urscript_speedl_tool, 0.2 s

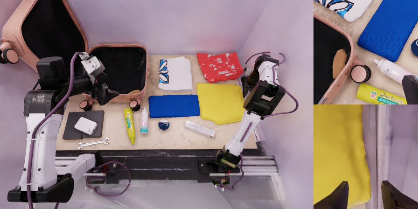R 549 801 504, 13 99 3, 99 -13 -6, 33. L -176 496 362, 76 36 55, 55 11 -83, 90. Camera 858, 0 88 48, 100 0 0

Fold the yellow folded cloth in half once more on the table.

speedl(in_tool([0.001, -0.006, 0.064, 0.00, 0.03, 0.01]), a=5) # right
rq_move(164) # right
speedl(in_tool([0.000, 0.000, 0.000, 0.00, 0.00, 0.00]), a=5) # left
rq_move(0) # left
